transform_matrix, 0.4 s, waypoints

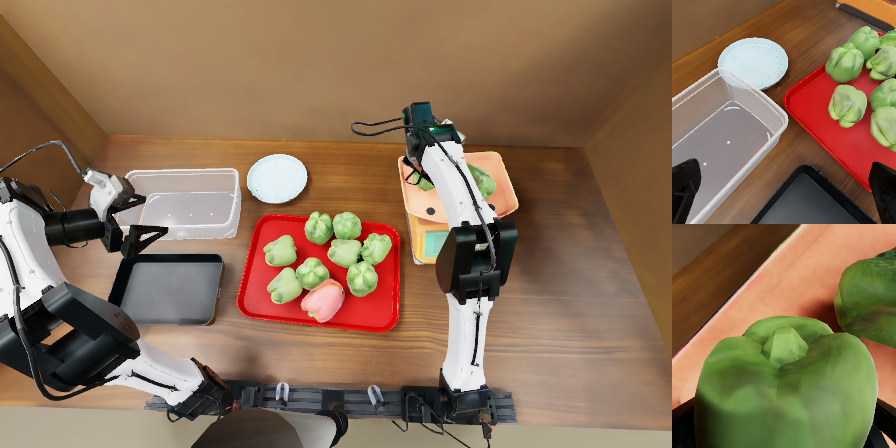R 533 -244 164, 40 -39 -83, -70 -71 0, 72. L 318 375 272, 54 -60 -59, -73 -69 3, 96. Camera -4 -12 845, 48 2 -88, 3 -100 0
right matrix: 0.594 -0.700 0.397 0.533 -0.581 -0.714 -0.391 -0.244 0.557 0.001 -0.831 0.164; gripper: 0.072
left matrix: 0.420 -0.726 0.544 0.318 -0.414 -0.687 -0.597 0.375 0.808 0.026 -0.589 0.272; gripper: 0.096

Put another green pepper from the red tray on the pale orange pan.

right matrix: 0.578 -0.718 0.387 0.536 -0.586 -0.696 -0.416 -0.251 0.568 0.013 -0.823 0.159; gripper: 0.065
left matrix: 0.420 -0.726 0.544 0.318 -0.414 -0.687 -0.597 0.375 0.808 0.025 -0.589 0.272
